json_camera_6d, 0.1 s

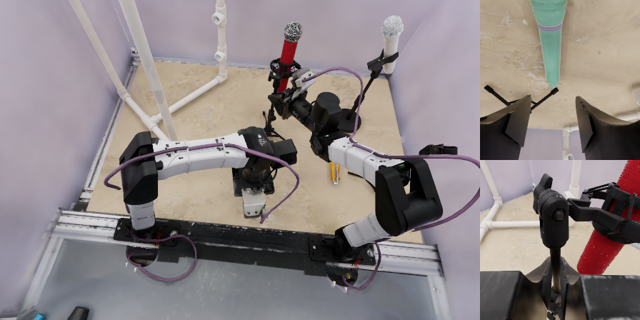R 103 -198 826, -64 -67 37, 77 -56 31, 10. L 29 42 814, -3 39 92, -99 9 -7, 56. Camera 869, 2 -46 -89
{"right": {"position": [0.103, -0.198, 0.826], "rotation": [0.002, -0.482, -0.876, 0.767, -0.562, 0.311], "gripper": 0.010}, "left": {"position": [0.029, 0.042, 0.814], "rotation": [0.114, 0.915, -0.388, -0.993, 0.094, -0.070], "gripper": 0.056}}

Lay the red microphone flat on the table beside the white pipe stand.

{"right": {"position": [0.102, -0.204, 0.815], "rotation": [0.017, -0.459, -0.888, 0.761, -0.570, 0.309], "gripper": 0.000}, "left": {"position": [0.047, 0.001, 0.806], "rotation": [0.377, 0.778, -0.503, -0.906, 0.422, -0.027], "gripper": 0.056}}
